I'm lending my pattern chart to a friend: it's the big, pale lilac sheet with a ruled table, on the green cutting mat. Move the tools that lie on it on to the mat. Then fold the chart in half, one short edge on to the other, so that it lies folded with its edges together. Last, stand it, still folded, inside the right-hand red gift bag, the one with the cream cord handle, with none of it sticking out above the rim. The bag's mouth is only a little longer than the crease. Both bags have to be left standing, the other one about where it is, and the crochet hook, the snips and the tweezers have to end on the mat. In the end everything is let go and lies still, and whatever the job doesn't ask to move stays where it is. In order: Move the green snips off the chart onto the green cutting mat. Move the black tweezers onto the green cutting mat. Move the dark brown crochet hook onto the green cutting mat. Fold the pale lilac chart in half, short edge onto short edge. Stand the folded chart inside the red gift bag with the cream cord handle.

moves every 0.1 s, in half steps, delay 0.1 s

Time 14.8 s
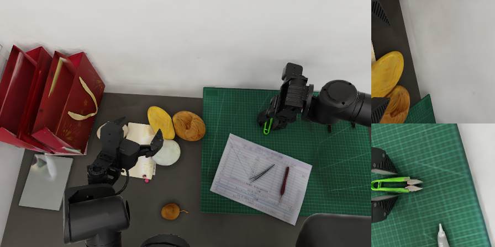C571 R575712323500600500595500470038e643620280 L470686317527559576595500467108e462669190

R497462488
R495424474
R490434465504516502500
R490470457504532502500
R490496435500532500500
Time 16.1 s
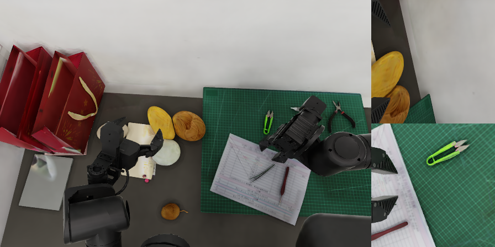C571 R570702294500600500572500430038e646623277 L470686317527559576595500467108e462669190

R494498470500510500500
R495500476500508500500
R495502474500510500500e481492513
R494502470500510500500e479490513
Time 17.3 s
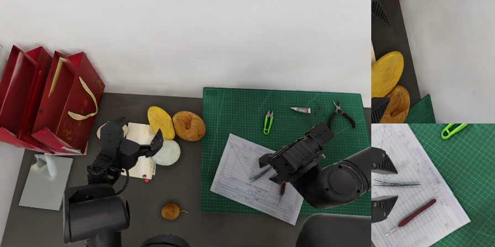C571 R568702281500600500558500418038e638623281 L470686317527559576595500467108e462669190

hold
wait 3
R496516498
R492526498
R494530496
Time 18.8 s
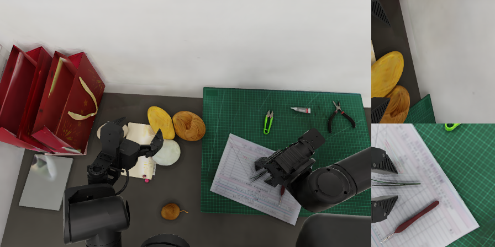C571 R567711280500600500557500418038e636628280 L470686317527559576595500467108e462669190

R500504500
hold
hold
hold
R500500502500500500462
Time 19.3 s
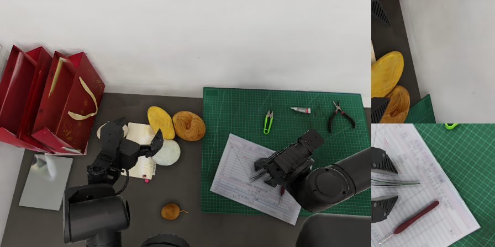C571 R567711280500600500558500418038e636629280 L470686317527559576595500467108e462669190

R500500502500500500462
R500500500500500500472
R500500500500500500491
R500500500500500500493
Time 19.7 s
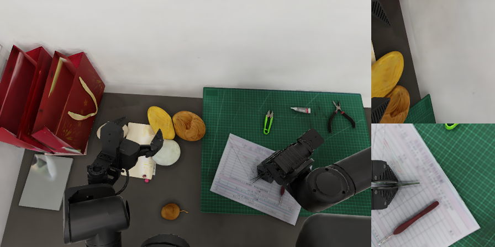C571 R567712280500600500558500418009e636629280 L470686317527559576595500467108e462669190

R500500500500500500493
R500500500500500500493
R500466500
R500430500
R498444508
R498478508
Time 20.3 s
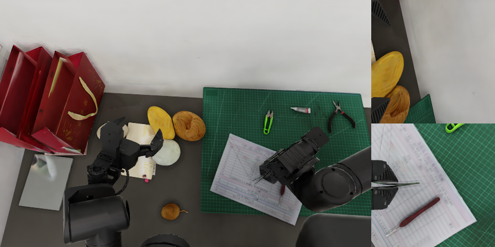C571 R567704279500600499558499418009e637626281 L470686317527559576595500467108e462669190

hold
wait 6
R521498521500496500493
R544498542500492500493
R553498555502496500493
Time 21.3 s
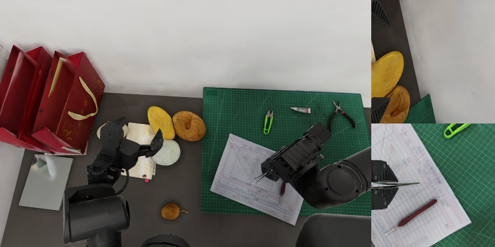C571 R569703282500600499560499420009e640623280 L470686317527559576595500467108e462669190

R551498555502496500493
R553498555500494500493
R551498555500494500493
R553498555502494500493
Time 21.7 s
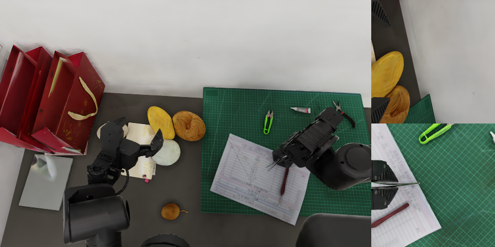C571 R579703291500600499564499423009e652619274 L470686317527559576595500467108e462669190

R553498557502492500493
R553498555502494500493
R553498555502494500493
R551500553502492500493
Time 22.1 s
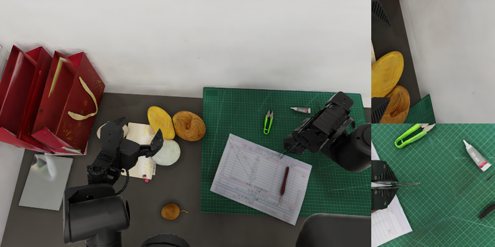C571 R589703301500600499569499427009e660616268 L470686317527559576595500467108e462669190

R547500551502492500493e521502477
R532500534e513508483
R519518515
R510530507
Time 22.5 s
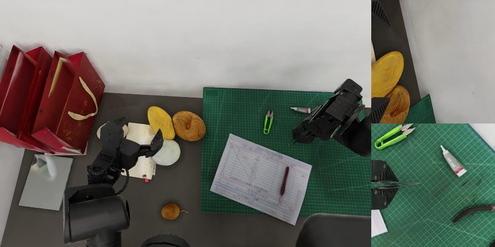C571 R597703310500600501572500431009e663615265 L470686317527559576595500467108e462669190

R508534504
R506528502
R504522502
R504520502
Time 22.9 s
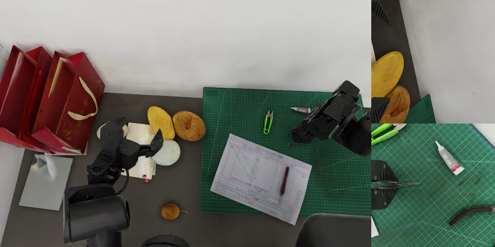C571 R598708311500600500572500430009e663617265 L470686317527559576595500467108e462669190

R502518502
R502518500
R502518502e498518496
R502514500e498518496
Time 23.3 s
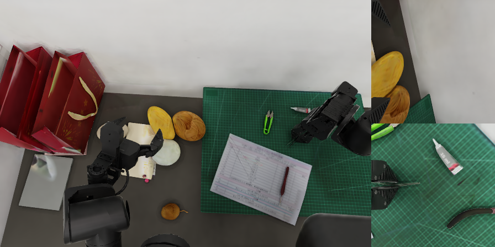C571 R599711312500600501572500430009e663618265 L470686317527559576595500467108e462669190

R500508498
R500504498
hold
hold
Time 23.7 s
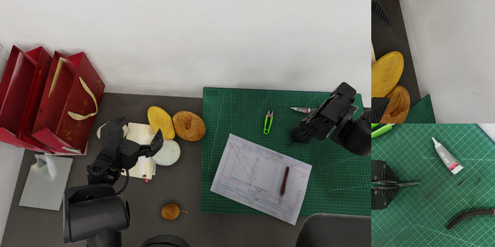C571 R599712312500600500572500430009e663620264 L470686317527559576595500467108e462669190

hold
R500500500500500500527
R500500500500500500527
R500500500500500500523
R500500500500500500509
hold
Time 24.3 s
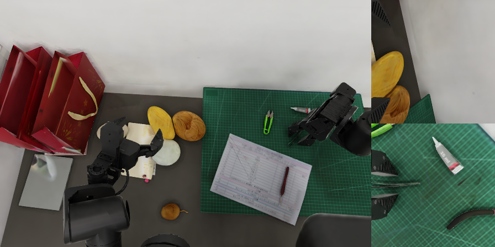C571 R599712312500600500572500431033e663620264 L470686317527559576595500467108e462669190

hold
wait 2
R497466490
R491430477
R480438461502488502500
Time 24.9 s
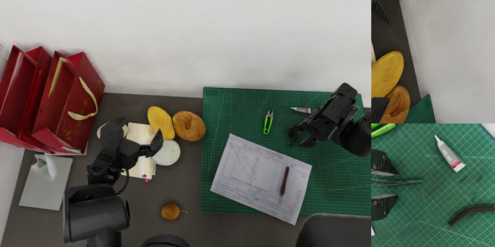C571 R599708309501600499572499431034e663619263 L470686317527559576595500467108e462669190

R475468445502476502500
R484492455500480500500
R482498455500484500500
R479498443500482500500
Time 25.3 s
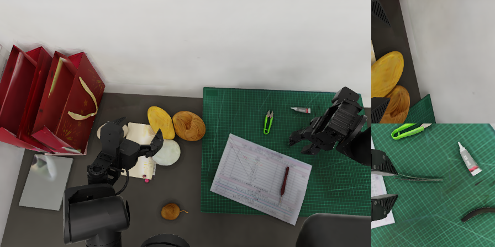C571 R595702301500600500580500440034e666617261 L470686317527559576595500467108e462669190

R477500437498482500500
R477502437498482500500
R475502437500482500500
R477502437500482500500
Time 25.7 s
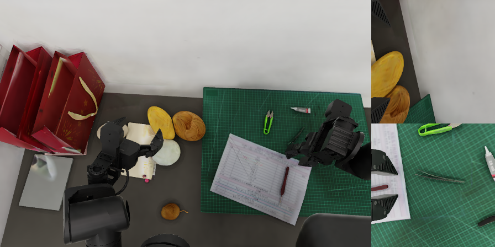C571 R591702290500600501587500451034e666617261 L470686317527559576595500467108e462669190

R486502459498490500500
R488500467498492500500e493488512
R488500469500492500500e493484516
R488498471500490500500
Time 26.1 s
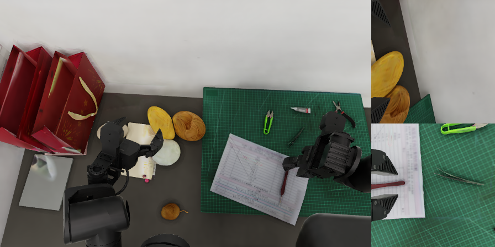C571 R588702281500600500590500457034e666617261 L470686317527559576595500467108e462669190

R491498477500492500500
R491498481500494500500
R493500484500494500500
R493500486e491484516
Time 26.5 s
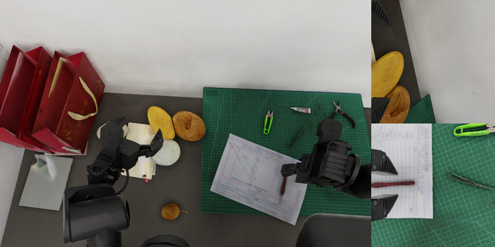C571 R586702277500600500593500462034e665616262 L470686317527559576595500467108e462669190

R493500484500496500500e491480518
R495498488502494500500
R495498490
R496500494
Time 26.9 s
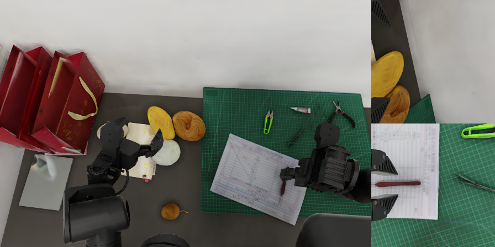C571 R585702274500600500594500465034e664614264 L470686317527559576595500467108e462669190

R498500500
Re496492508
Re496492508
hold
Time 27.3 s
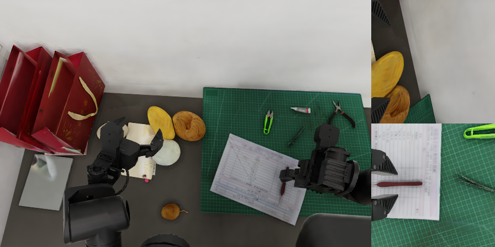C571 R585703274500600500594500465034e664614264 L470686317527559576595500467108e462669190

hold
hold
R498514500
R498526500
R502530498
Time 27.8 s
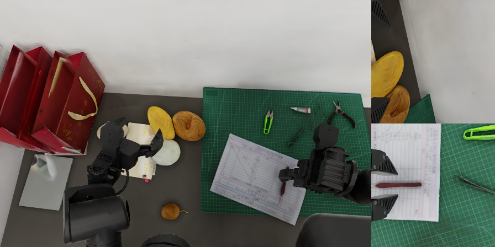C571 R584704274499600501594501465034e663614265 L470686317527559576595500467108e462669190

R502520496
R500516496e491494512
R500516498e489492513
R504516502500498498500
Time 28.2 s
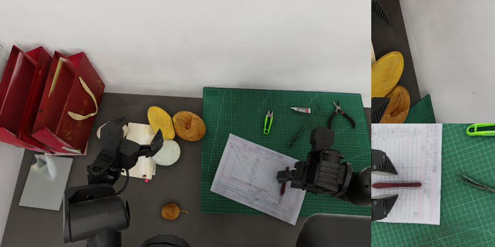C571 R584708273499600500594501465034e662615266 L470686317527559576595500467108e462669190

R502516502
R500516500
R500516498
R502512498
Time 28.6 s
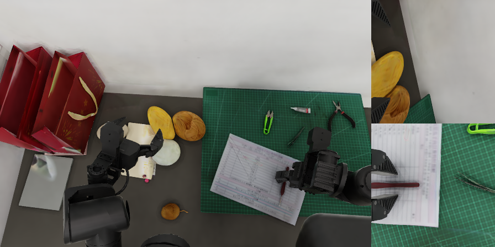C571 R584711274500600501594500466034e661615267 L470686317527559576595500467108e462669190

R500506500
hold
hold
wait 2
R502502498498500500467
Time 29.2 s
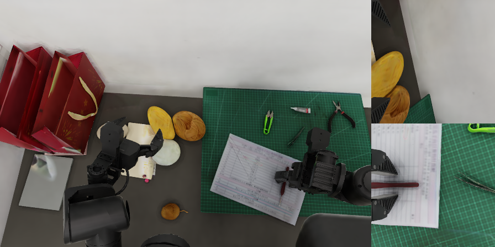C571 R584712274500600501594500466034e661615268 L470686317527559576595500467108e462669190

R502500498498500500467
R500500500500500500476
R502500500500500500493
R502500500500500500493
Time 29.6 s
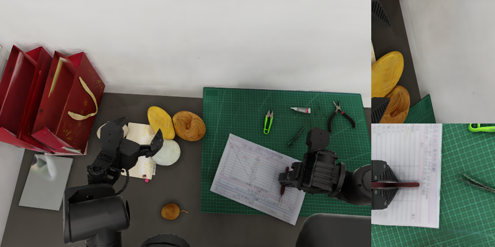C571 R584712273500600500594500466009e661615267 L470686317527559576595500467108e462669190

R500500500500500500493
R500464500
R500430500
R496444508
R496478508
hold
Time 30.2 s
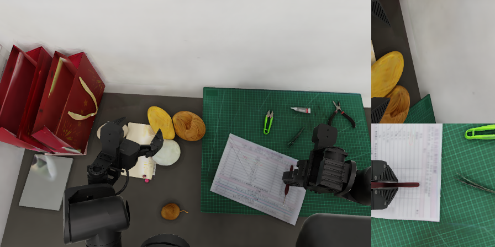C571 R584703273500600500594500466009e663611266 L470686317527559576595500467108e462669190

hold
hold
R528498500 L513496483486498499460
R556498499 L524490467474496499460
R572500500 L530474466472498500460
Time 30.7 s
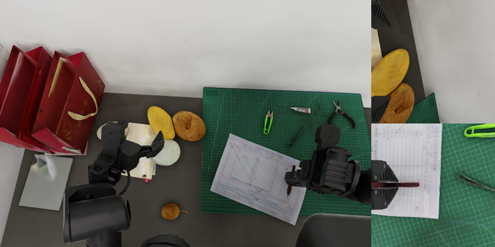C571 R588703273500600500594500467009e665610263 L472687314526565571595496469098e460669192

R572500500 L528476465480502499460
R544500500 L511482485484496503460
R542498500 L503488476474492505460e363406544
R556498499500502500493 L512482463462490502460e337362545
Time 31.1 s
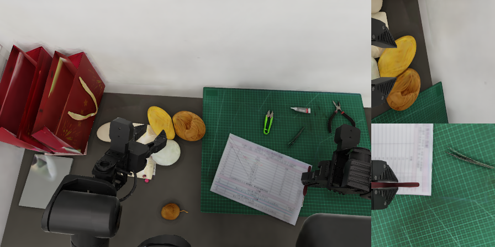C571 R599703273500600500594500466009e675608249 L478685309528573563594492468045e450665200

R572500500 L521470445454490501463e325320546
R572500502 L522464431446486499475e331300553
R544500502 L511470439450484499489e367330547
R534510504 L510478436446484501500e395342556
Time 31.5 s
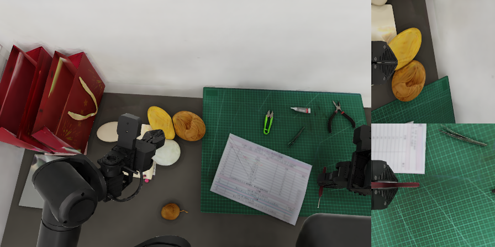C571 R612702272500600499594500466009e681607235 L483683305528579555594488469000e433650204

R534518502 L509486442450486501500e425370558
R540520500 L511494455460490504500e453408549
R522512499 L501504480482496503500
R510516499 L505502488490500499500
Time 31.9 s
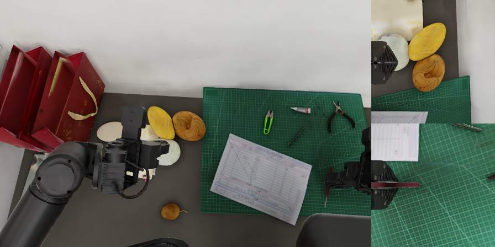C571 R618705272500600500594500465009e682608229 L486680296524591534596482480000e420630213

R502522498 L507498488490498499500
R502524496 L507498488490498501500
R502520498 L507498490492500502500
R502518498 L506498492494500500500
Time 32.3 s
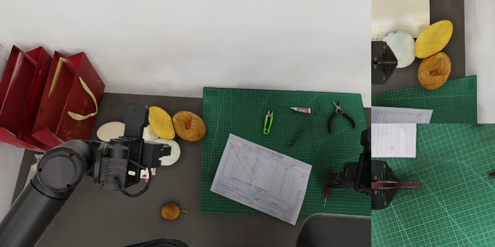C571 R619708273500600500594500465009e682608229 L487679293524593527596480482000e419627215

R502516498 L504498494494498500500
R502516498 L502498494494498500500
R502516498 L502498494494498500500
R500514498 L502498496
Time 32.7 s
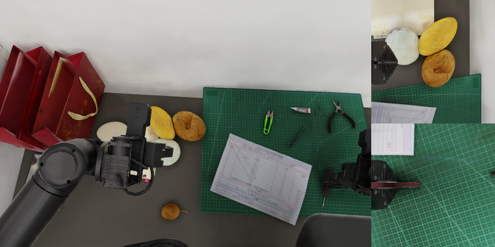C571 R619711273500600500594500465009e682608230 L488679292524594524596479483000e418625217

R500508498
R500504498
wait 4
R500502498500502500523 L526514497496506496500
R500502498500502500523 L554528495493512490500
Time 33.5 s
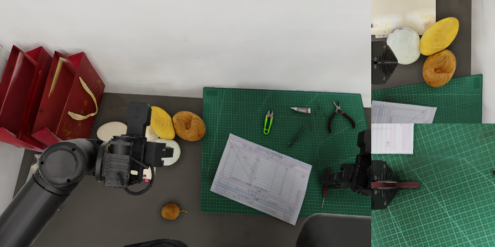C571 R619712273500600500594500465010e682609230 L489679292525594522596478483000e418624218

R500502498500500500519 L556530493491514489500
R498480498500500500508 L554530495491512489500
R496458496 L560534497491512487500
R492450504 L554532495493512490500
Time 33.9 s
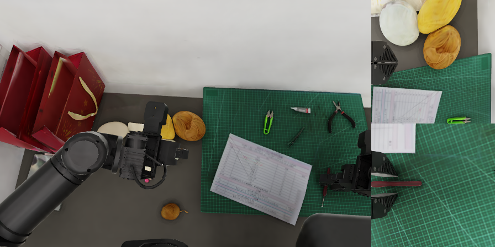C571 R619710271500600499594499465030e682609229 L502684291535593514592469476000e417618227

R476462499 L552532493493512490500
R463470490502502500500 L558534493491514487500
R459476486 L552536493490512491500
R457486482 L550536493490512491500
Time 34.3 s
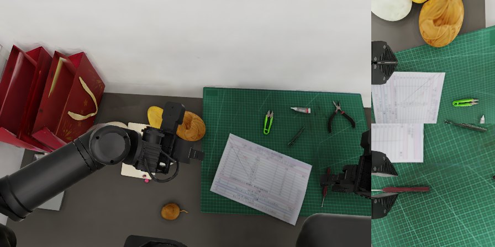C571 R615704270500600500593499463030e682608230 L514690290544590506586460469000e419608241

R453494479 L559536491491514489500
R455498477500500500500 L550536495492512492500
R453510475 L550538495492512492500
R453518475500502500500 L548538497493510490500
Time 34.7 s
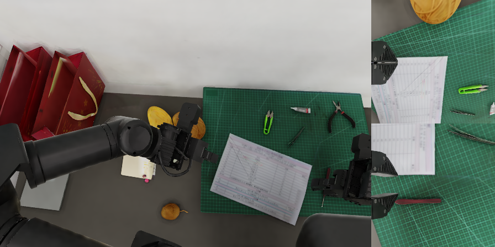C571 R607703267501600501593500462030e680609237 L526696289551586497580451464000e425600257

R461518476 L538534498494508494500
R479520483e489520523 L528530500
R490522491e494516508 L524526501
R496520496 L520524501
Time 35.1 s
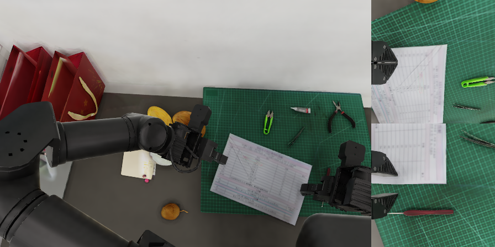C571 R601707263501600500592499462030e676612246 L534702288554584492576447462000e432600267

R496516500 L514520501
R496514500 L512516503
R498510500 L508514502
R498508500 L508512502
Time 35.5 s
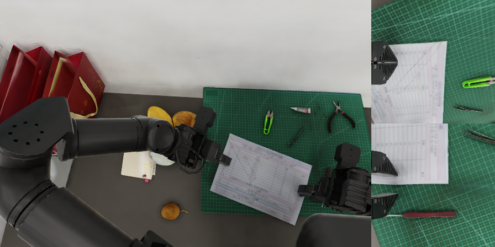C571 R600710263501600500592499462030e675614247 L537706288554584492576447462000e435601271

R498508502 L508510502
R496508502 L508510502
R496508502 L506510502
R498506500 L504508502
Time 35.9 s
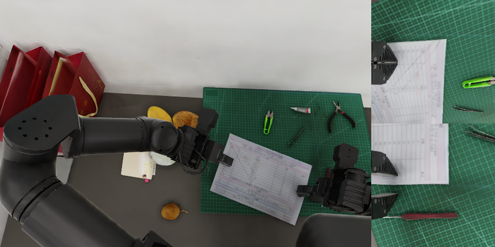C571 R600712263501600500592499462030e675614248 L539708288554584492576447462000e437602273

L500504504
L498502504
L498500504
L498500504
L498500504
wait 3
R498502500500500502470
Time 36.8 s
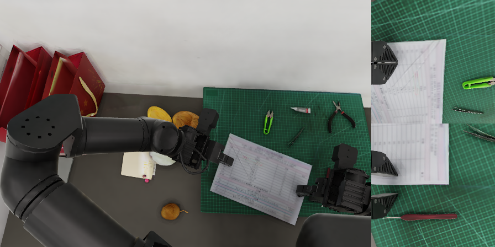C571 R600712263501600500593499462030e675615248 L539708288554584492576447462000e437603274

R498502500500500502470
R504502498498500500479
R504500496498502500493
R504500498498502498493
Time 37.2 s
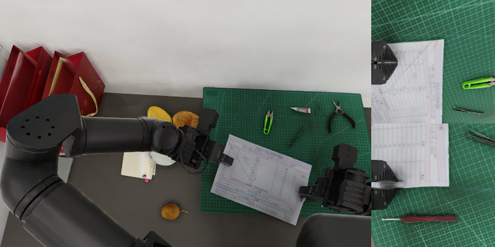C571 R599712263499600501593501463009e675614248 L539708288554584492576447462000e437603273

R504500498498502498493
R500462498
R496424500
R489438509
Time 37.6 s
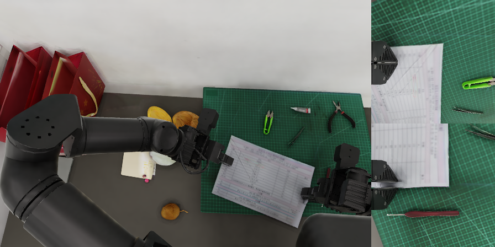C571 R600708261501600498592498462009e675614247 L539708288554584492576447462000e437603273

R493474512
R500496504
R500496504
R498496504
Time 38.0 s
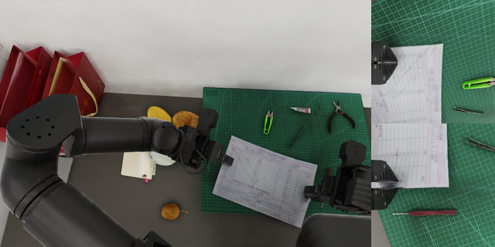C571 R599703262501600499592499462009e676611247 L539708288554584492576447462000e437603273

R498496504
hold
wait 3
R488474505 L500506500
R473448513 L500510500
